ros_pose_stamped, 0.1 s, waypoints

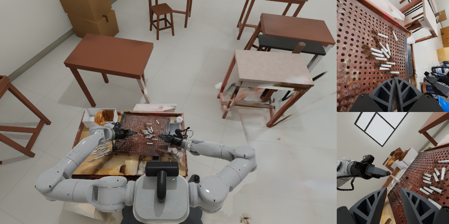R 394 28 174, 31 95 -6, 59 -24 -77, 22. L 418 198 173, 38 -71 -59, -3 -65 76, 3. Camera -129 -11 1255, 56 -1 -83, 1 -100 2
right_pose: {position: {x: 0.3941, y: 0.0283, z: 0.1742}, orientation: {x: -0.714, y: -0.137, z: -0.329, w: 0.602}}
right_gripper: {position: 0.0221}
left_pose: {position: {x: 0.4179, y: 0.1981, z: 0.1734}, orientation: {x: 0.890, y: 0.067, z: 0.185, w: 0.411}}
left_gripper: {position: 0.0033}

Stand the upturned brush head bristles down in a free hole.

right_pose: {position: {x: 0.3973, y: 0.0600, z: 0.1757}, orientation: {x: -0.685, y: -0.138, z: -0.310, w: 0.645}}
right_gripper: {position: 0.0214}
left_pose: {position: {x: 0.4078, y: 0.1900, z: 0.1702}, orientation: {x: 0.825, y: 0.099, z: 0.165, w: 0.532}}
left_gripper: {position: 0.0000}
